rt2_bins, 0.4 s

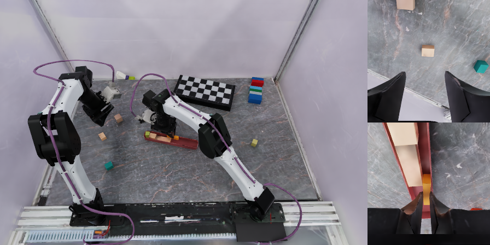R 343 30 40, 4 5 -100, 95 -32 2, 10. L 376 341 129, 16 -19 -97, -77 -64 -1, 59. Camera -189 -17 906, 57 -1 -82, -2 -100 0

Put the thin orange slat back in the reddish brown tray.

0 130 134 128 127 128 127 255 128 128 128 128 128 128 76
